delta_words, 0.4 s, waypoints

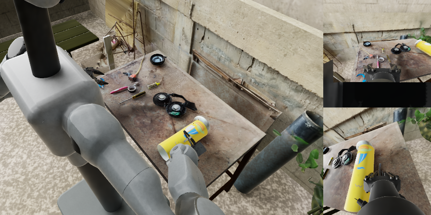R 147 915 516, 22 81 54, 59 33 -74, 21. L -316 792 920, 74 58 34, 42 0 -91, 89. Camera 926, 0 75 66, 100 0 0

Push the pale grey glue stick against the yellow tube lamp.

R right 3 up 10 near 1 tipaway 1 ccw 4 tipright 1 open 1
